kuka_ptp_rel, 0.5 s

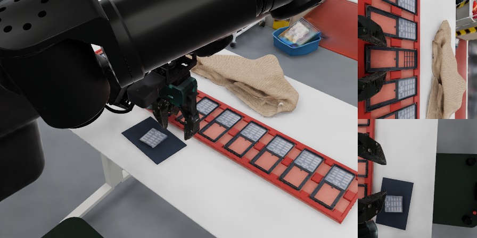R joints -111 -25 137 -113 9 -8 47, 346 -79 76, 1 0 -100, -6 100 0, 59. L joints -32 32 -69 -105 77 14 69, 466 54 14, 71 1 -71, 2 -100 0, 54. Camera -182 -559 763, 55 49 -67, 67 -75 0

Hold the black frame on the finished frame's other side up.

R: PTP_REL {A1 0.57, A2 1.32, A3 -0.78, A4 0.74, A5 -0.81, A6 0.54, A7 0.37}
R: GRIP(59.7)
L: PTP_REL {A1 -4.43, A2 2.69, A3 1.25, A4 -4.91, A5 7.43, A6 8.55, A7 1.08}
L: GRIP(40.3)
